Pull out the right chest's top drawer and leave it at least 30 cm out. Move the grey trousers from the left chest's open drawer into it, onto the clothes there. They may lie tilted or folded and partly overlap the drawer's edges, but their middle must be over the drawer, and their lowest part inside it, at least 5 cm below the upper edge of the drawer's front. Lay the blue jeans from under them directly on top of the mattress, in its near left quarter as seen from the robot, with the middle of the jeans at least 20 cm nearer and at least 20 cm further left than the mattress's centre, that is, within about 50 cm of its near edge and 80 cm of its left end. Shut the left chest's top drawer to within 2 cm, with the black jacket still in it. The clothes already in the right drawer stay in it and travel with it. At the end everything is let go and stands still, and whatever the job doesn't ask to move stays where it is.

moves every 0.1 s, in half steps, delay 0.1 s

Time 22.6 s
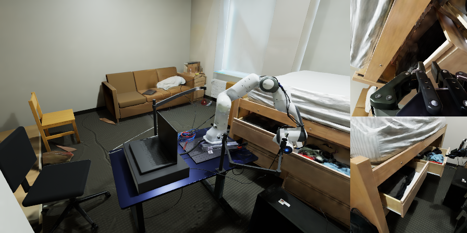C526 R737702577548519585534586462019e663583558

R472472578459460478500
R468482582459460478500
R466488586459460478500
R464492587460460477500
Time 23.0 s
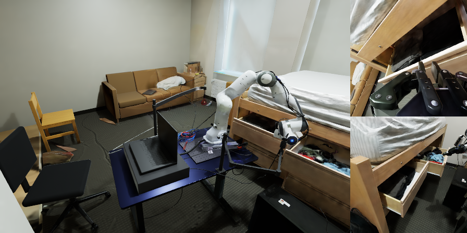C526 R734697590534529589552573456019e660576567

R464494587460460477500
R466496586460462477500
R467496585460462477500
R467496585462462476500
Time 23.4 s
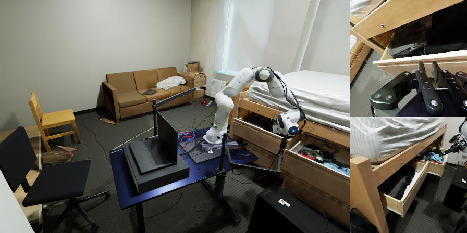C526 R730697605520541589569559457019e656570576

R468494587462462476500
R469494584462462476500
R469492584461462474500
R471492583463462473500
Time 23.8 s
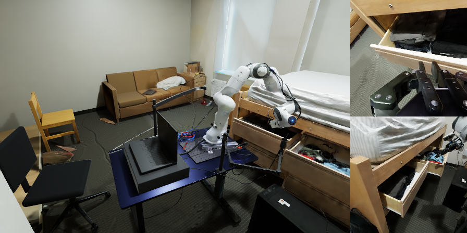C526 R726697619509553584583543464019e651565584

R473490582463462473500
R473490582463462473500
R474490581463462473500
R476490580465462472500
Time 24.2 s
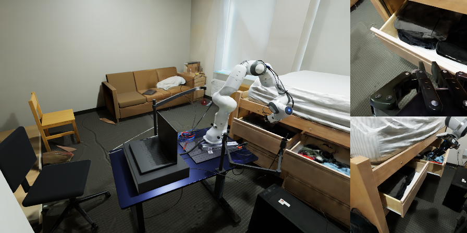C526 R722696634501565576593528475019e646561591

R478490579465462472500
R480494580465462472500
R483496580464464471500
R489504582464464471500
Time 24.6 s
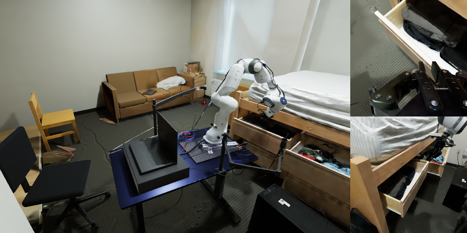C526 R718696647495577564599512492019e640559597

R492510584464464471500
R501518586466464471500
R511526587466464471500e505524551
R520538586466464471500
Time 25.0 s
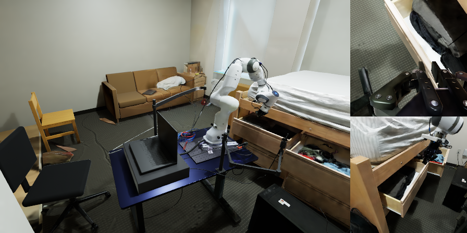C526 R712698661495588546599498515019e637559605

R527548587466466471500
R531556589468466470500
R531560594468466470500
R533564592469466472500
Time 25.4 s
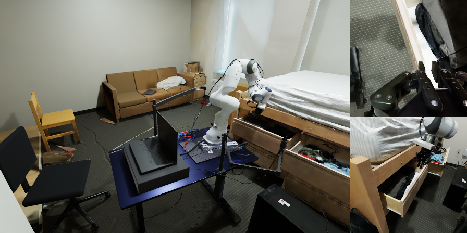C526 R711703671498595532594491533019e636563613

R535566589471466471500
R537578573475472473500
R537590557478476476500
R537600538483482480500
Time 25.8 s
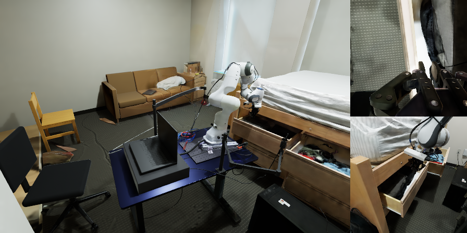C526 R711713682504598519585487551019e636571625

R539604526487486482500
R537576519492490486500
R536568518493492488500
R533558520495492489500
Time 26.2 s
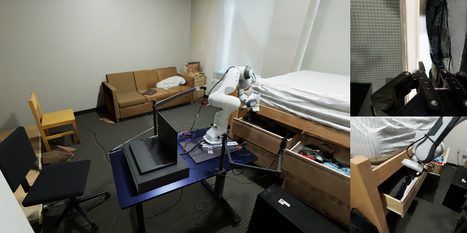C526 R712726683508599512580486558019e638580632

R531552524497492490500
R526556519497494490500
R518564515498496492500
R512572509496496493540
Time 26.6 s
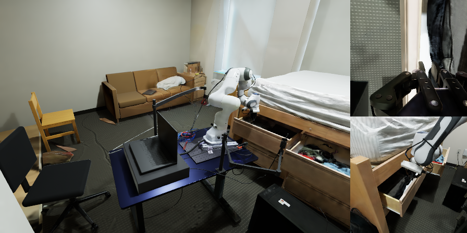C526 R714728685511599512579484559019e638583634

R505580504495496496540
R500580500495496499540
R489582490494496501540
R478582483494498501540
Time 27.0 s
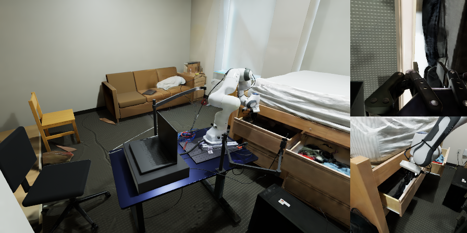C526 R717728687514598513578481559046e639584635

R472582477492498502540
R467580473492498502532
R466578474492498502524
R467576473494498501516
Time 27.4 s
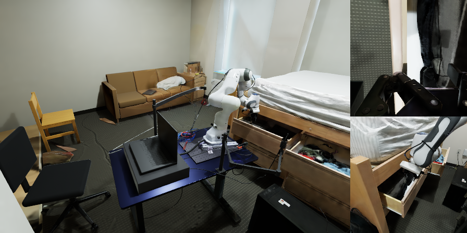C526 R716729686514598513578482560076e639584635

R472572477494498501507
R478566483
R500500500500500500500
R500500500
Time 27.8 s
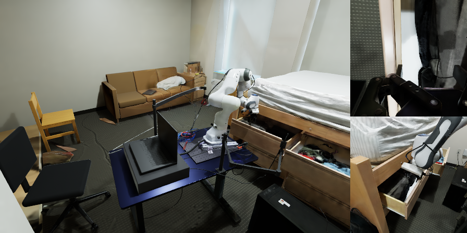C526 R714732683512599511578484560087e639585635

R500492504
R501490506
R501490506
R502490508
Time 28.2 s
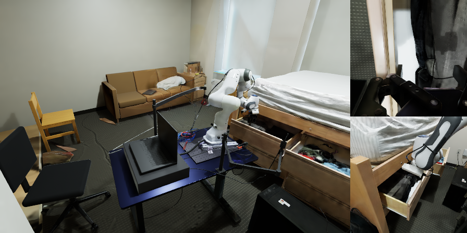C526 R714732683512599511578484560087e639585636

R502490508
R502490508
R501490506
R500494504
R499498503
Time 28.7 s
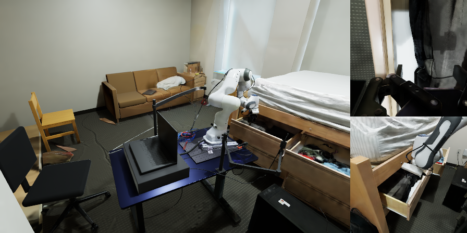C526 R714731684513599511578483560087e639585635

hold
hold
hold
R506520510501496497500
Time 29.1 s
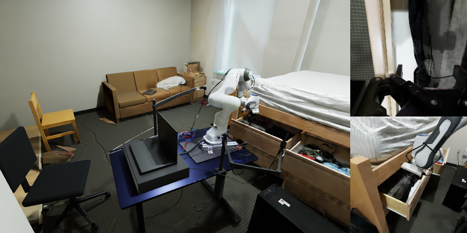C526 R714731684513599512578483560087e639585635

R513538522502494496500
R523554530505492492500
R534568538505490492500
R549572545505490490500
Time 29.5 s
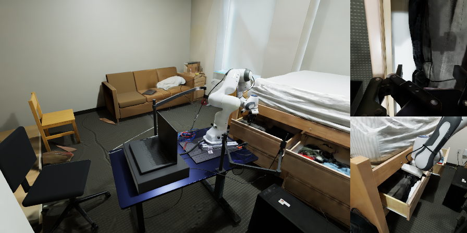C526 R714734686514598513575480563087e640587636

R560570553508490490500
R567564557508488490500
R571558560510488489500
R566552556508490490500
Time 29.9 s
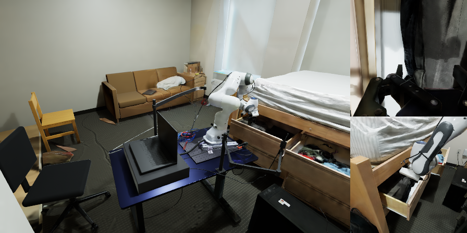C526 R720740692518597517571475566087e644595638

R561550550506492491500
R544552539502494496500
R534552529498496501500
R521556520494496506500
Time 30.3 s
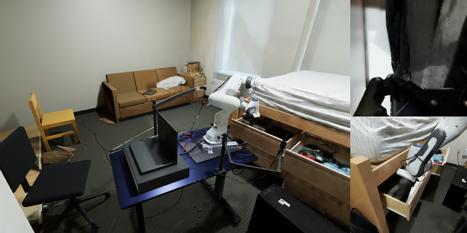C526 R725744697520596520569472567087e647602638

R514558512491496508500
R516552507489498509500
R515546502490498506500
R515544502491498505500
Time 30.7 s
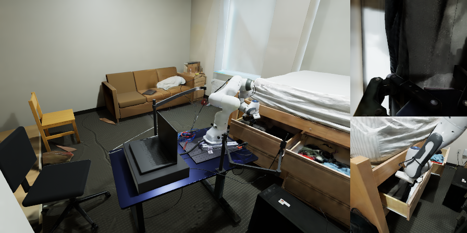C526 R725749698516597519569476568087e648607639

R513542502492500502500
R510540501492500502500
R512540500494500501500
R512540500494500501500
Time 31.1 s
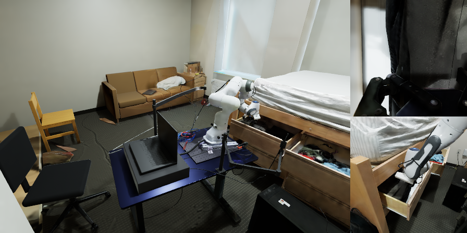C526 R725751698515597518569477569087e648609639

R512534500494500501500
R512528500494500501500
R512524500494500501460
R512522500494500501460
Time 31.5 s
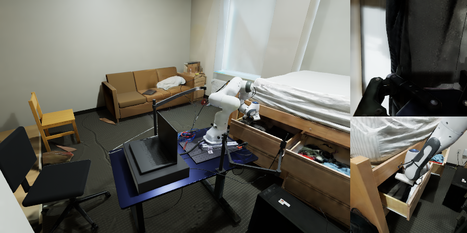C526 R725753698515597518569477569085e648611640

R512522500494502501460
R512522500494502501460
R509522499494502501460
R509524499494502501460
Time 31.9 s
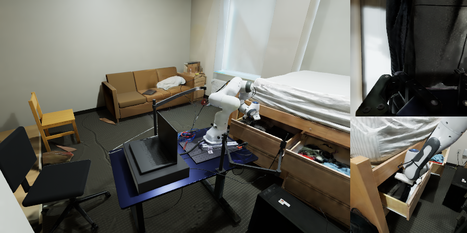C526 R725753698514597517569478569068e648611640

R509522499496500500460
R509520499
R508520498
R506520499
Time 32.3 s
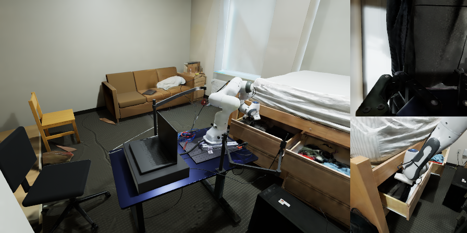C526 R726754698514598516569479569068e648612640

R506520499
R506520499
R506520499
R506520499
R506520499
R506520499
R506520499
R506520499
R506520499
R499500491501500495490
R492480486505500490490
R482454478507500489490
R471428471509500488490
R458394462506500494490
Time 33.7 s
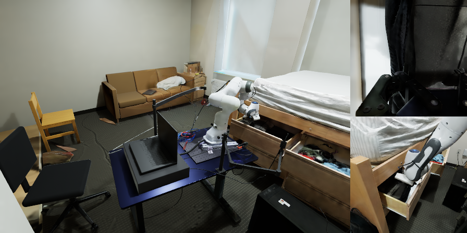C526 R726752697519597518568474568068e648608639

R449366458
R445346456501500502490
R453372465
R448370464
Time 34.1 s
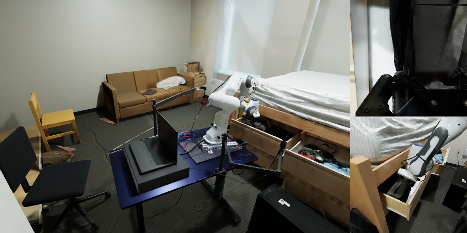C526 R722737693520596519569472567068e645595636

R446362453499502503490
R448342445
R456368454
R450358448500508504490
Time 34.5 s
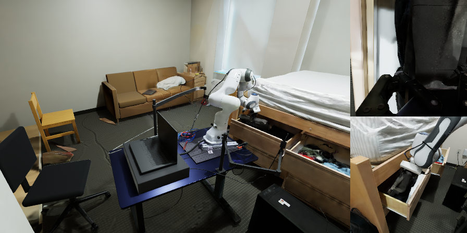C526 R719724690520596519568472567068e640583633

R450350444502512503490
R455336434503514501490
R460368449503510501490
R460362445505508501490
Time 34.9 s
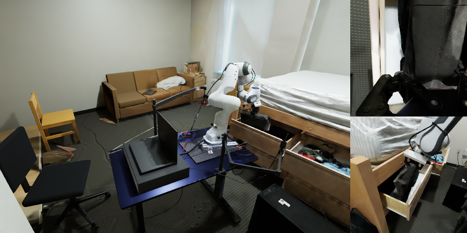C526 R717706683521596517572473564068e631569627

R471360433504508500490
R481348418506508499490
R485350418506508499490
R484358423509506499490
